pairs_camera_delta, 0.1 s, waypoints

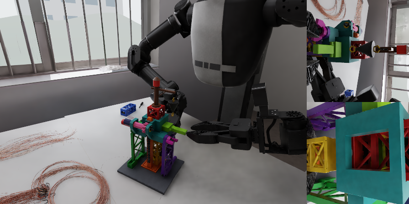R 7 184 667, -43 74 -51, -87 -19 46, 43. L 120 90 557, -84 4 55, 51 -32 80, 37. Camera 479, 1 -93 -38

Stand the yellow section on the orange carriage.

R: position x=+0 y=+0 z=+1 rotation rx=-0.1 ry=+0.2 rz=-0.1 grip=+13 | L: position x=+0 y=+0 z=+0 rotation rx=+0.0 ry=+0.0 rz=-0.1 grip=-1
